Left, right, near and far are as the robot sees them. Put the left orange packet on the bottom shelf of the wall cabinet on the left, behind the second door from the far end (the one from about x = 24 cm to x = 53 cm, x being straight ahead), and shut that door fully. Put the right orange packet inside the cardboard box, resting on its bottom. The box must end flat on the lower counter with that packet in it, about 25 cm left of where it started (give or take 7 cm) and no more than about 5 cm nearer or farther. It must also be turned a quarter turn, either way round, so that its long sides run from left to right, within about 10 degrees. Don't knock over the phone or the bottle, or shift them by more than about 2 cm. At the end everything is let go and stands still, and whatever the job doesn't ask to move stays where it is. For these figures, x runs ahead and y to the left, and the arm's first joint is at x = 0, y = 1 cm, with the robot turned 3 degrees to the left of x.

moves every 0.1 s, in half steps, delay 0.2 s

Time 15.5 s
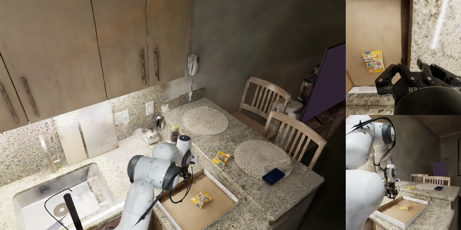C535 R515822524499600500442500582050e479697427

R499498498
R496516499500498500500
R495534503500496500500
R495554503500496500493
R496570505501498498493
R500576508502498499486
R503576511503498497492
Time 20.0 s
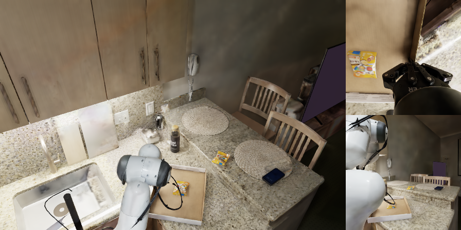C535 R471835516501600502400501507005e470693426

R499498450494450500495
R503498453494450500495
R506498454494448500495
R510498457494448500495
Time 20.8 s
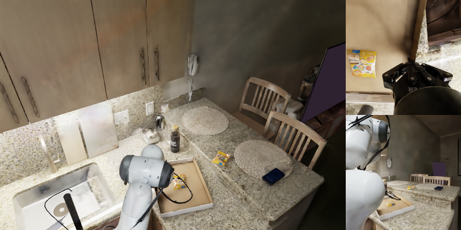C535 R472835514500600502405501467005e473693424

R519500470494454500495
R516500471494460500495
R509500474494470500495
R503500474493478502495
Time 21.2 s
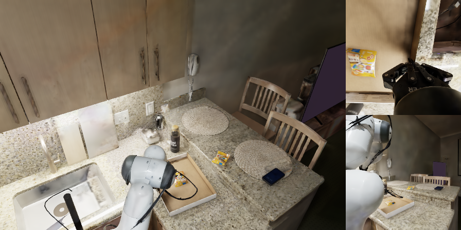C535 R476835513501600502413502450005e475693424

R499500475493484502495
R499500475493486502496
R499500475494486500495
R499500475494488500495
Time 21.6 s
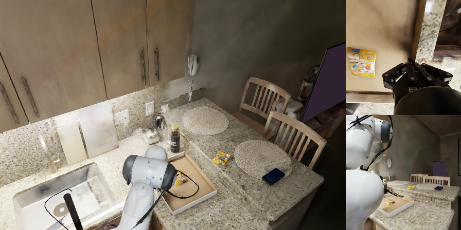C535 R477835513501600502416502445004e476693423

R499500475494490500495
R498500477496494501496
R499500481
R498500483
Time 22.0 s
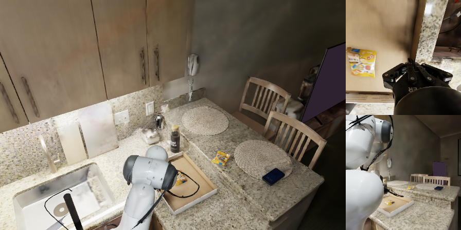C535 R477835512500600501419501442004e476693423

R500500484
R500500484
R500500484
R500500485
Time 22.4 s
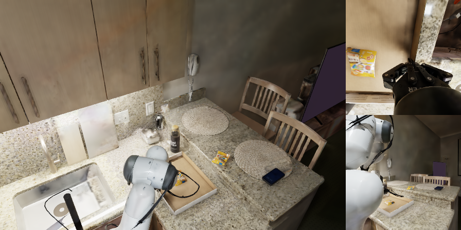C535 R476835512500600501419500441004e476693423

R500500485
R499500487
R499500489
R498500491
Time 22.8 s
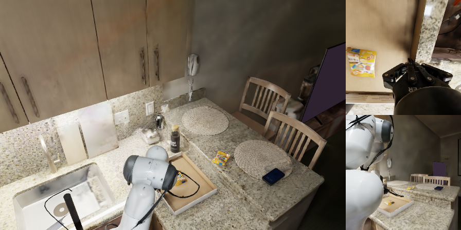C535 R477835511500600501420500440004e476692423

R500500494
R500500494
R500500494
R499500496
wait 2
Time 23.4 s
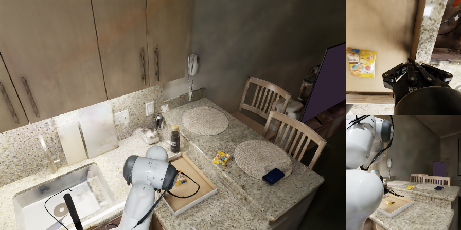C535 R476835510500600500420500440004e476692422

R501500498498502499533
R501500498498502499533
R500500500500502500531
R502492515504502499522
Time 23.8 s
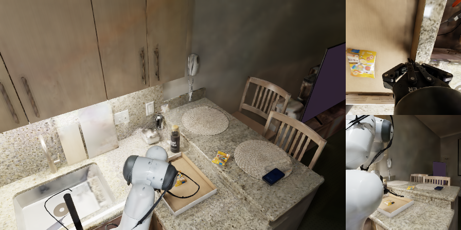C535 R476836509500600499420499440010e476692422

R506458524506502500513
R506428524506502500500
R504386524506502500500
R499354518506502502500
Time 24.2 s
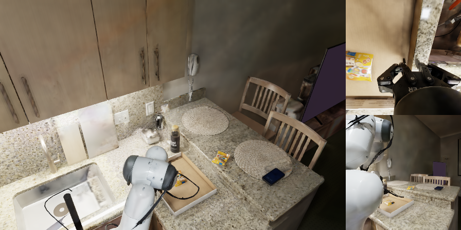C535 R476836508500600498420499440037e476691421

R497328520512504503500
R494314523517504507500
R492306529526508511500
R489304534533510515500
